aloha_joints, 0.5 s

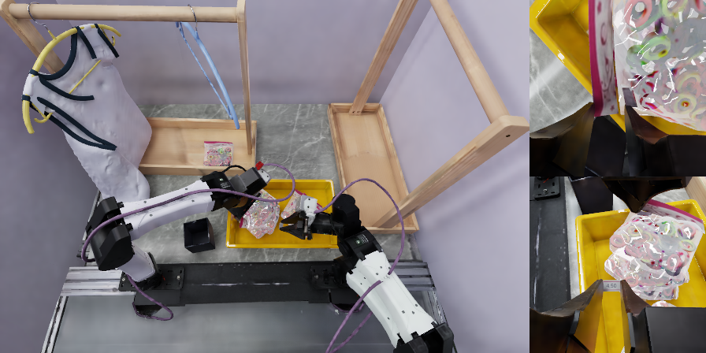R joints 21 30 17 -13 -55 -21, 132 -112 148, 18 95 -25, 98 -18 -1, 19. L joints -60 95 75 -52 -15 -15, 208 36 116, 38 -12 -91, -63 -76 -16, 32. Camera -123 -39 936, 47 -2 -88, -1 -100 1
[-1.040, 1.661, 1.309, -0.903, -0.260, -0.256, 0.37, 0.367, 0.532, 0.304, -0.220, -0.961, -0.362, 0.22]

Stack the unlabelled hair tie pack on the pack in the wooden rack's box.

[-0.499, 1.559, 1.381, -0.988, 0.071, 0.572, 0.23, 0.432, 0.567, 0.328, -0.197, -0.899, -0.334, 0.09]
